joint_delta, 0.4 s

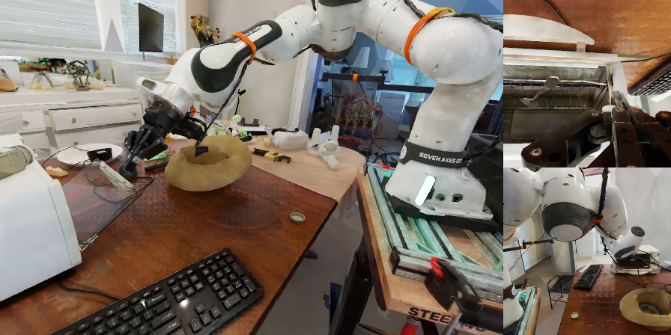R joints -42 68 59 -107 -22 161 -63, 670 249 171, 19 68 -71, -95 30 3, 0. Camera 264 665 421, 24 -88 -41, -95 -30 8

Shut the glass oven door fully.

R441511489443477521446501
